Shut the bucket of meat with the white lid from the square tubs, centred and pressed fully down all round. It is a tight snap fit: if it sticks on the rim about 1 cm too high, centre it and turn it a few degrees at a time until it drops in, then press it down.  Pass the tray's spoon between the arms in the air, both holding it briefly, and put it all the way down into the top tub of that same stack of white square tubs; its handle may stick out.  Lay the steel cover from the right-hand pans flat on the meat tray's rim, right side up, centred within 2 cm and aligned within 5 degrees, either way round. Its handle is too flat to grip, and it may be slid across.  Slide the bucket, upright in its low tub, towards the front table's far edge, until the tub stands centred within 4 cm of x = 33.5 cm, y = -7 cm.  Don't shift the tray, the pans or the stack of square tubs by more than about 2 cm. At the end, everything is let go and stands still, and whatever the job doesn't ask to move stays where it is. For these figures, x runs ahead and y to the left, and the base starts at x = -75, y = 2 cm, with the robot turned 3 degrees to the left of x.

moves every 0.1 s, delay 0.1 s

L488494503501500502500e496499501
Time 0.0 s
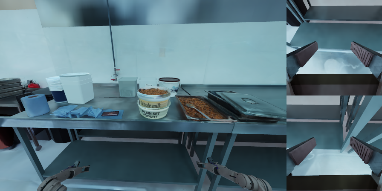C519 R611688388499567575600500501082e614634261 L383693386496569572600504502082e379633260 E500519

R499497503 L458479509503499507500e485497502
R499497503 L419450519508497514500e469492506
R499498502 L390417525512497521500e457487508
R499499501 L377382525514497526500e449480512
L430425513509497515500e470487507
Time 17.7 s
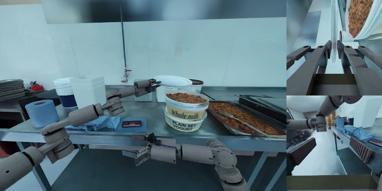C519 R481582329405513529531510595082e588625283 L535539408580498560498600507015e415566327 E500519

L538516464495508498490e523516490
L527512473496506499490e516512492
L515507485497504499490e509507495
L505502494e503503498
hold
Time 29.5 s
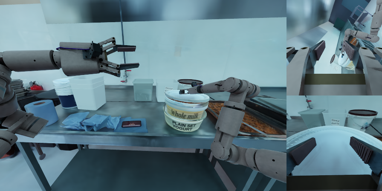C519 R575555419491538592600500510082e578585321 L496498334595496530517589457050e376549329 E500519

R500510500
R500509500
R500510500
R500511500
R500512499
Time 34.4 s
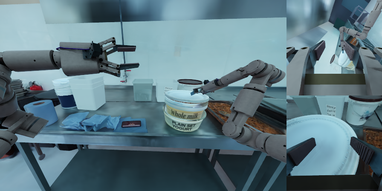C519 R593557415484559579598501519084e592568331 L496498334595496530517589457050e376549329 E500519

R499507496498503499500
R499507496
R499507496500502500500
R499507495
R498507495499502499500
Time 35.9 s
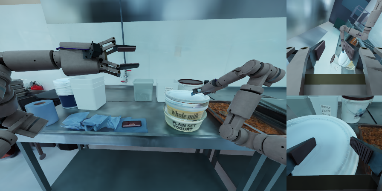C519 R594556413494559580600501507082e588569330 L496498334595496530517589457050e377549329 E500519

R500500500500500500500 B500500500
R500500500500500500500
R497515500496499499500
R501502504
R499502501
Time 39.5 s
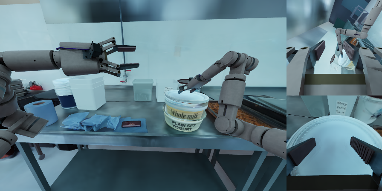C519 R570555415484566574598500521083e580559328 L496498334595496530517589457050e376549329 E500519

R489500501500497500500
R489500501499498500500
R487500501499498500500
R489500501
R489500501499498500500
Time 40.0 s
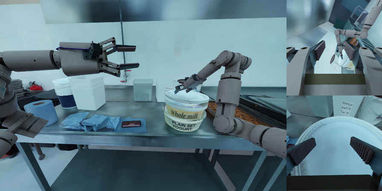C519 R564555415481566573597500525083e578557327 L496498334595496530517589457050e376549329 E500519

R486500501499497500500
R489499501
R489500501499498500500
R487500501499497500500
R489500501
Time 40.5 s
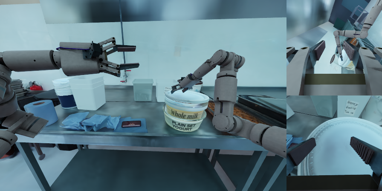C519 R557555416478567570596500529083e576555327 L496498334595496530517589457050e376549329 E500519

R491503501500498500500
R490506501
R493507501499499500500
R498509500
R500509500
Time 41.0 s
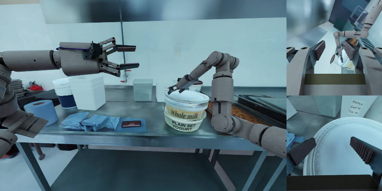C519 R553556417476567570595501531083e574556326 L496498334595496530517589457050e376549329 E500519

R500509500
R500510500
R500511500
R500511500500499498495
R500513500500499498494
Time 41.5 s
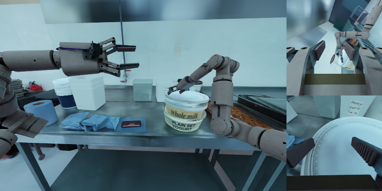C519 R554557417476565572596503530088e574559326 L496498334595496530517589457050e376549329 E500519

R499513499500499498504
R499512500
R500511500
R500511500
R500504500
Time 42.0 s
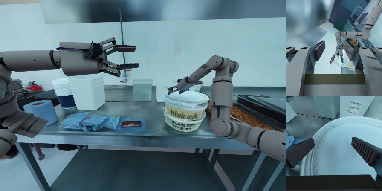C519 R553558417476565572596502529088e574559326 L496498334595496530517589457050e376549329 E500519

R500498500
R500496499
R500494499
R500489500
R500491500
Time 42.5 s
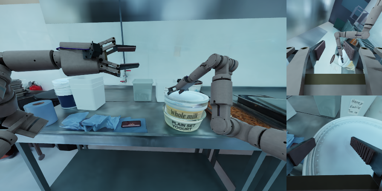C519 R553557417477568570595500531082e574557326 L496498334595496530517589457050e376549329 E500519

R500490500
R500488500
R500490500
R500496500
hold
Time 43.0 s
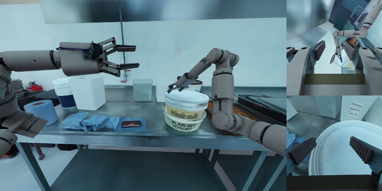C519 R553553417477568570595500532082e574553326 L496498334595496530517589457050e376549329 E500519

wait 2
R505501497
R511501494500501500500
R509501495501502501500
R509501495
R511501494500502500500
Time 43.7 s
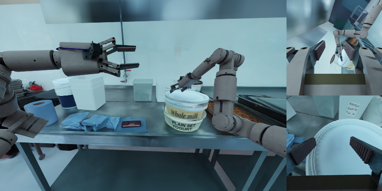C519 R557553414478567571595500530082e575555326 L496498334595496530517589457050e376549329 E500519

R509501496
R509501495501501500500
R511501494501502500500
R509501495
R509501495500502500500
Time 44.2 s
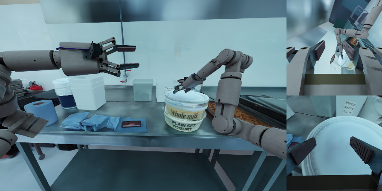C519 R562554411480566572596500527082e577558327 L496498334595496530517589457050e376549329 E500519

R511501494
R509501495501501500500
R509501495501502500500
R511501494
R509501496500501500500
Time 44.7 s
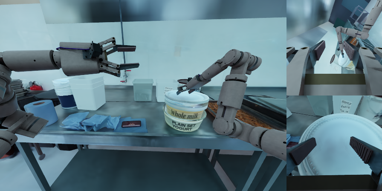C519 R567554408482566573597500524082e578560327 L496498334595496530517589457050e376549329 E500519

R509502495501502500500
R511502493501502500500
R508501496
R506504498500501501500
R506508497
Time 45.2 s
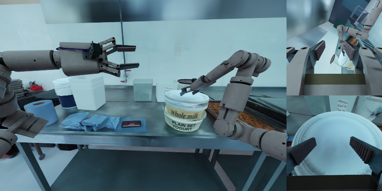C519 R572556406484565574598500521082e580563328 L496498334595496530517589457050e376549329 E500519

R504509498500501500500
R502509499
R500509499
R500508500
R500509500
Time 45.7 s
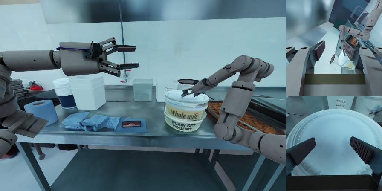C519 R574558405485563576598500519084e581566328 L496498334595496530517589457050e376549329 E500519

R500510500
R500513500
R500516500
R500516500
R500516500
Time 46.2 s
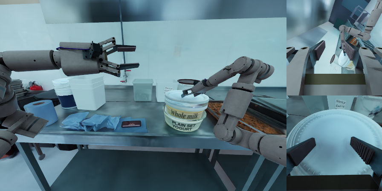C519 R574558405485563576598500519084e580567328 L496498334595496530517589457050e376549329 E500519

R500515500
R501515500
R501509500
R500503501
R500500500
R501494500
R500489500
R500491499
R500490500
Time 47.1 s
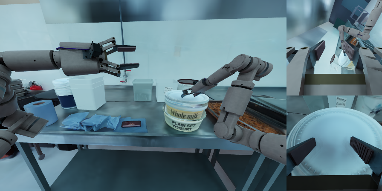C519 R573558405484565574598500520082e580565328 L496498334595496530517589457050e376549329 E500519

R500487500
R500489500
R500495500
hold
hold
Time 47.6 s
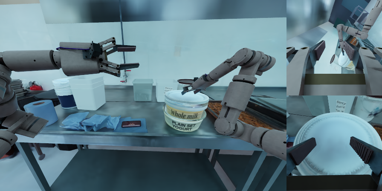C519 R573553405484565574598500520082e580561328 L496498334595496530517589457050e376549328 E500519

hold
B496502500
B491503500
B487505500
B484506500
B483507500
B482507500
B482507500
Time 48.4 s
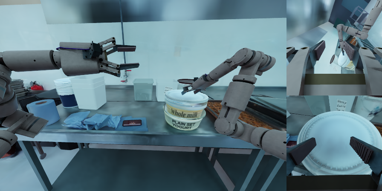C520 R574554402484565574598500521082e581561325 L496498331595496530517589457050e377549325 E500519

B482507500
B482507500
B487505500
B492504500
hold
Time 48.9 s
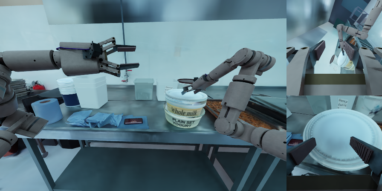C519 R574552405485565574598500520082e581558329 L495496335596496529517589457050e376547331 E500519

hold
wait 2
R505503497493500498500
R509505495486501497500
R510504494485501497500
R510504494485500497500
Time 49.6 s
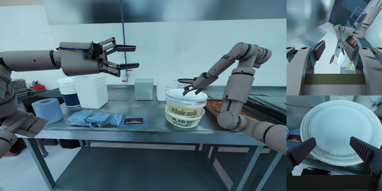C519 R577554404488577562598500519082e583551330 L496496336596496529517589457050e376547331 E500519

R508505496489500498500
R505507497493501498500
R502508498496501499500
R500508499
R500508500
